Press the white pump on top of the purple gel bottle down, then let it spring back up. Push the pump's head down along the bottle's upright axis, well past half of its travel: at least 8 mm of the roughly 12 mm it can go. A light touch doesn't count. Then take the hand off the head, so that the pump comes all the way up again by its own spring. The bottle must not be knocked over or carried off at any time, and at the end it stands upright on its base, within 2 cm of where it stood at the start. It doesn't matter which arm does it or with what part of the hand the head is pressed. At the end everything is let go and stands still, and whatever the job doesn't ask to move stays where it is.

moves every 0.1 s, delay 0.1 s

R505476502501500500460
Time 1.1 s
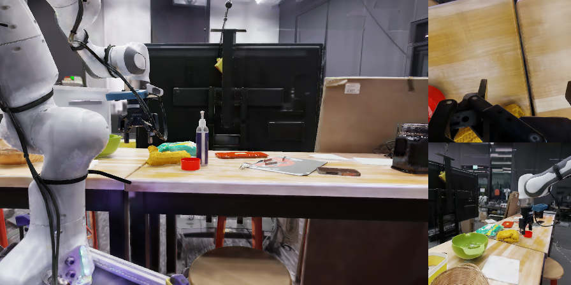C508 R434540498503599489403505526089e405438393

R509453504502500500460
R519432507502500501460
R527420509503500501460
R539421512503500501460
R548427514502499500460
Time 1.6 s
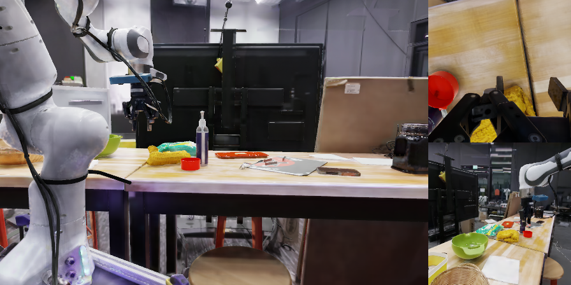C508 R438523500501600493404503527051e405438391

R557438518501499500460
R563446523501499500464
R561461524500499501473
R557471524499499501483
R553478523498499501493
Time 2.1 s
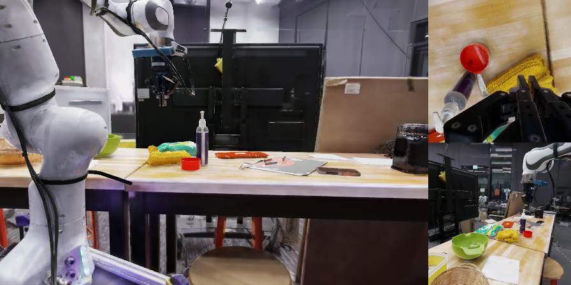C508 R457502506501600499404501527004e409437396

R540484518
R540486517
R543487517499499500500
R547486517
R541488514
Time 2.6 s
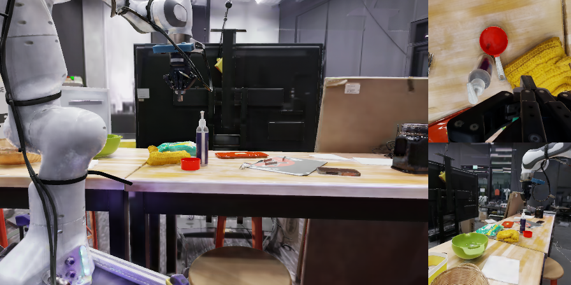C508 R471498513500600499404500527000e415436407

R537491513
R532493512
R529493511499498500500
R526494509
R523494507
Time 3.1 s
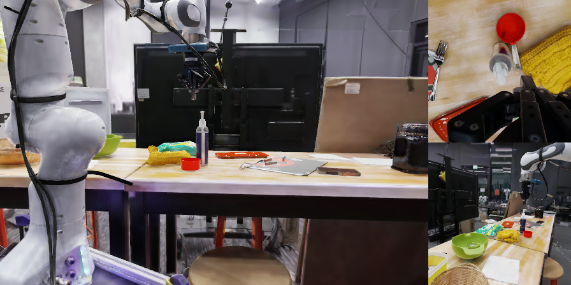C508 R483497517500600500404500527000e420437415

R519494506
R516494505
R515494504500499501500
R514494504
R514494504
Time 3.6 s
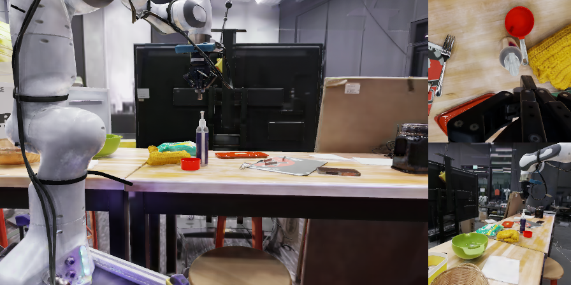C508 R488496519501600500404501527000e422438419

R512495503
R508495502
R506495502
R504495501
R503495501
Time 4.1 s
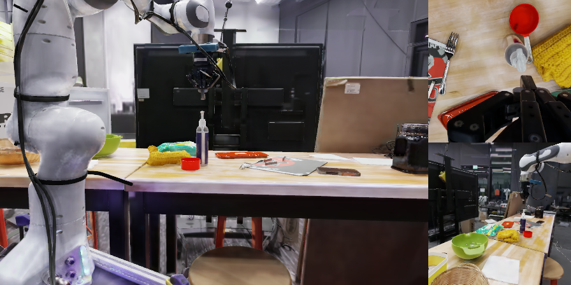C508 R491496520501600500404501527000e423438420

R503495500
R503496501
R502498501
hold
hold
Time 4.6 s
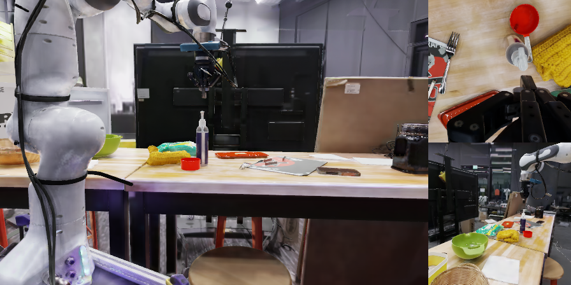C508 R492495520500600500403500526000e424438421

hold
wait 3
R497509498
R495519497
R494525496
R495529497
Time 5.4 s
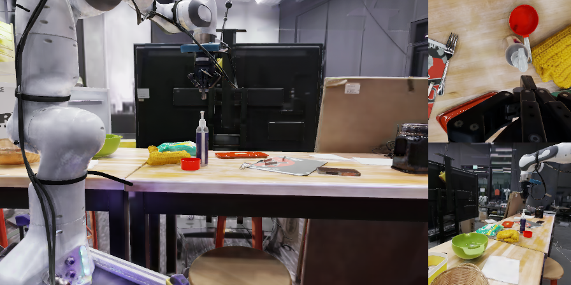C508 R491497519499600499403499526000e424439422

R496528499
R496526500
R496519500503500498500
R496512500503500498500
R496507499503500498500
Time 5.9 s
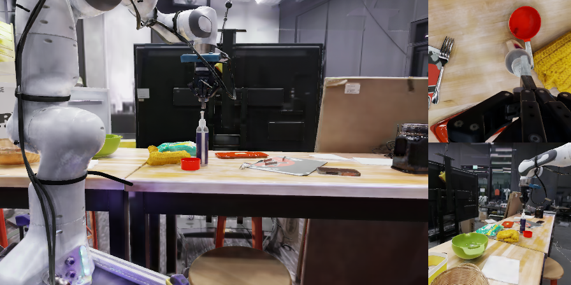C508 R491505519498600498403499526000e424439422

R496504499503500498500
R496503499503500498500
R496503499503500498500
R495507498
R495510498
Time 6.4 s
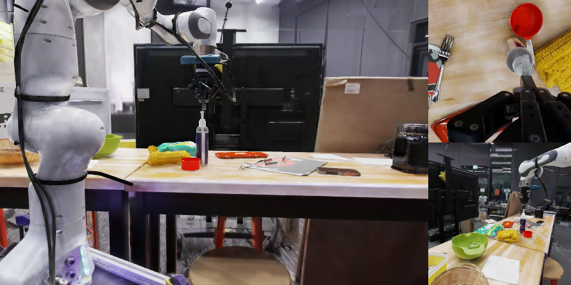C508 R491506519499600499403500526000e424438421

R496514498
R497517499
R498518500
R498522500
R498524500
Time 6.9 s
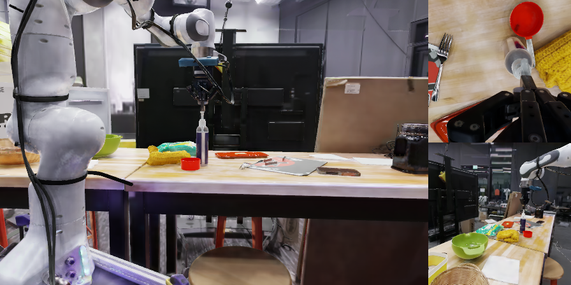C508 R491508519501600502403500526000e422438418

R498523500
R498524500
R498524500
R498525500
R498525500
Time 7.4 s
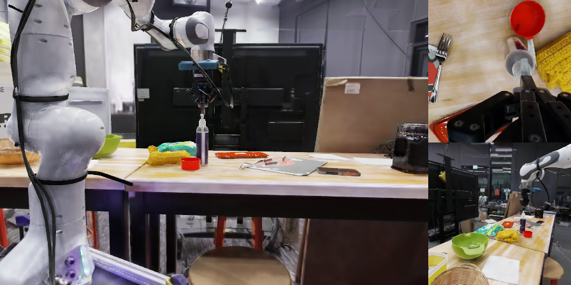C508 R491510519501600502403500526000e422438418

R498524500497500501500
R498524499497500501500
R498524499497500502500
R498524499496500502500
R498524499496500502500
R498524499496500502500
R498524500496500502500
R498524499496500502500
R498510499496500502500
R498496500496500502500
R498485500496500502500
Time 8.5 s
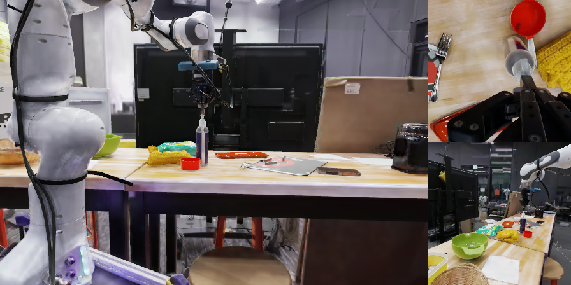C508 R491510519501600503403501526000e422438418

R498475500496500502500
R498466500496500501540
R498460500497500501540
R499453501497501501540
R500450501497501501540
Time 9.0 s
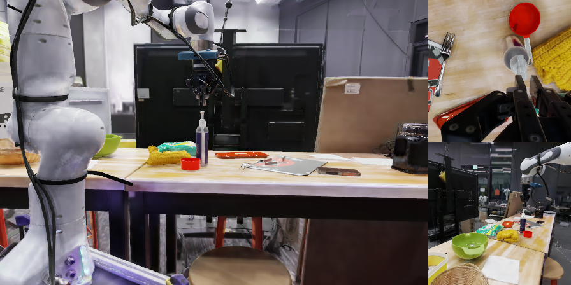C508 R490500519501600502403500525018e422438418

R500463502497501501540
R501479503497501501540
R502493504496501501540
R502500504496501502539
R502501504496501502530
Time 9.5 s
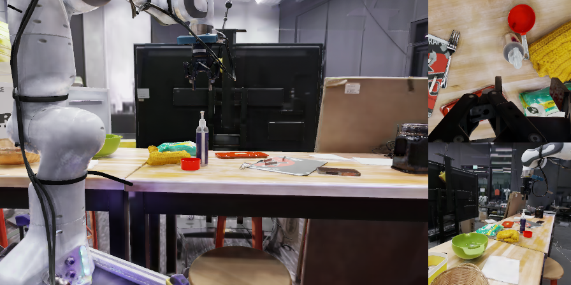C508 R490489518501600503403501525063e422438418

R502501504496501501521
R502499505498501501512
R502498504
R501497502
R500497500
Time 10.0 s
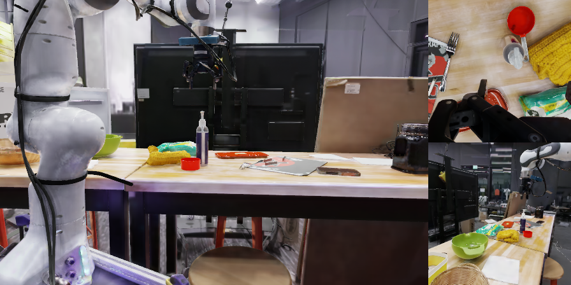C508 R490490519500600500403500526089e424438421

R499497499
R499499499
hold
hold
hold
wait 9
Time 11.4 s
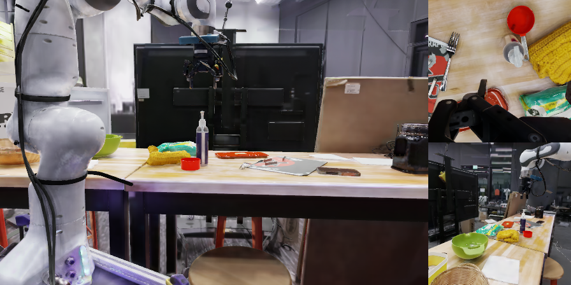C508 R490489519500600500403500526089e424438421

hold
hold
hold
hold
hold
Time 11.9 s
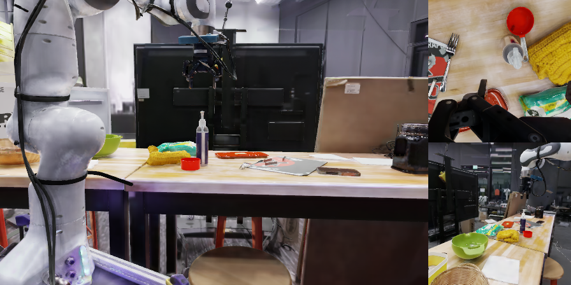C508 R490489519500600500403500526089e424438421

hold
hold
hold
hold
hold
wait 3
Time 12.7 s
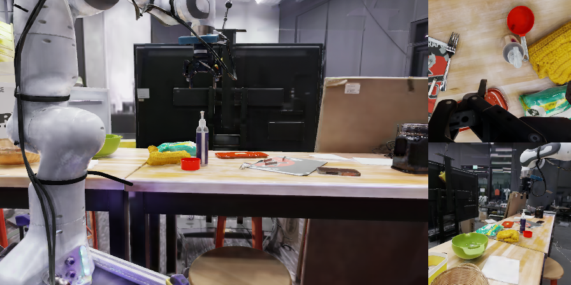C508 R490489519500600500403500526089e424438421

hold
hold
hold
hold
hold
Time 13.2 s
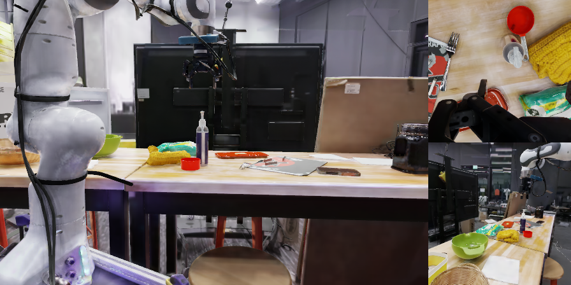C508 R490489519500600500403500526089e424438421

done
